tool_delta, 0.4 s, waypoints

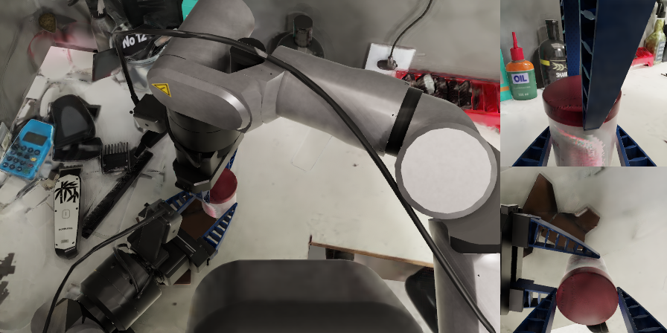R -36 726 385, 0 100 0, 46 -1 89, 55. L -38 773 382, 65 0 76, 76 0 -65, 53. Camera 857, 1 87 49, 100 -1 0

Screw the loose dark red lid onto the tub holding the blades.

R499500501500500437459 L501500500500500500459
